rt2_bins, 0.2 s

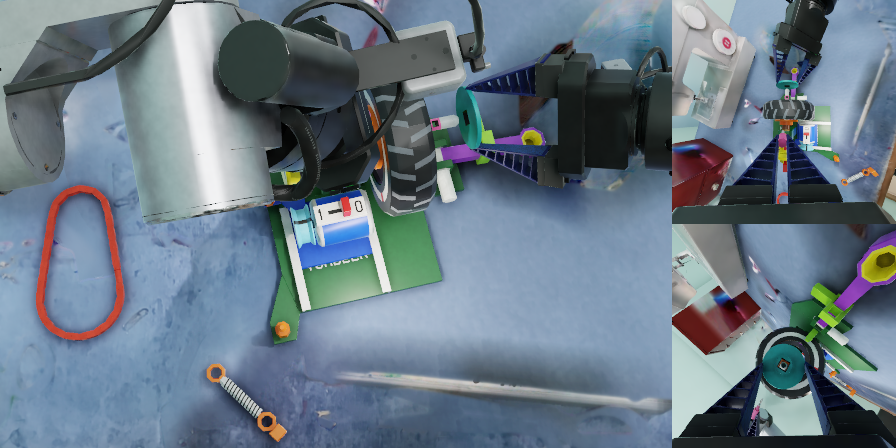R 468 -168 125, 28 84 -46, -69 -16 -71, 63. L 416 -42 255, 33 -41 -85, -94 -25 -25, 13. Camera 155 -2 858, 27 -3 -96, -1 -100 3

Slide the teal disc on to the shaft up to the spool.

0 128 130 128 128 128 128 200 128 128 128 128 128 128 255
